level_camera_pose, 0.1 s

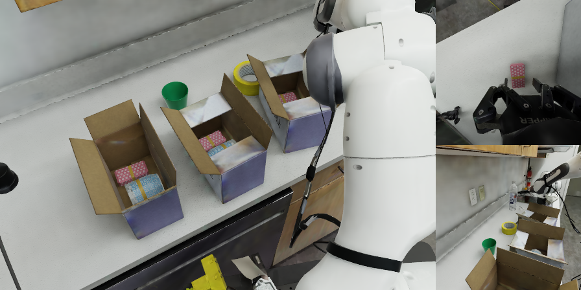R 361 812 828, 0 100 0, -99 0 -12, 69. Camera 1060, -3 81 59, 100 4 0
R590703457500600500401500488069

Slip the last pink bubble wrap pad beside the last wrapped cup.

R590711457500600500402500482069
